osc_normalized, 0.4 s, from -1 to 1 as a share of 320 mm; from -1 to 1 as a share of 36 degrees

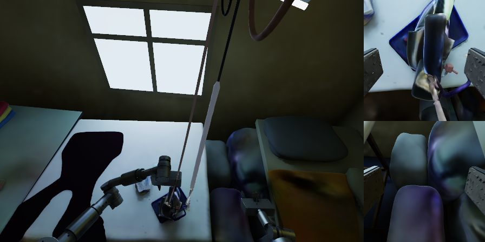R 373 -451 114, 80 -3 -61, -1 -100 3, 78. L 357 32 210, -1 -1 -100, -5 -100 1, 78. Camera -43 -32 1205, 67 0 -74, 2 -100 2

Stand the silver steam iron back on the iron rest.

[0.000, 0.000, 0.000, 0.000, 0.000, 0.000, -1.00, 0.048, 0.022, 0.050, 0.000, -0.001, 0.002, -0.99]
